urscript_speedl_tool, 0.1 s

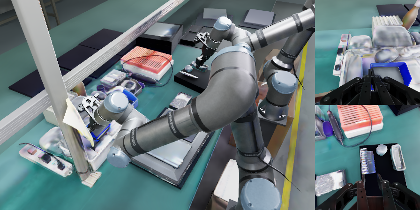R 244 773 1251, -26 93 25, 69 0 72, 36. L -304 778 734, -53 79 31, 51 0 86, 4. Camera 936, 0 66 76, 100 1 0

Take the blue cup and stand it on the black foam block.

speedl(in_tool([0.000, 0.000, 0.000, 0.00, 0.00, 0.00]), a=5) # right
rq_move(149) # right
speedl(in_tool([-0.027, 0.029, -0.100, 0.00, 0.00, 0.00]), a=5) # left
rq_move(254) # left
